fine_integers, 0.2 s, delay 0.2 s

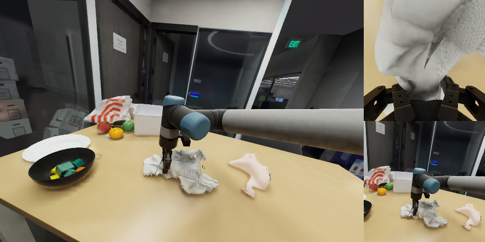R 609 490 52, -1 0 -100, -100 -9 0, 49. Camera 202 514 418, 93 -15 -34, -9 -98 16
60856,49028,5195,23149,-21226,-96,4944

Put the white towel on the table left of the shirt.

60833,49076,5043,23115,-21186,-57,8500
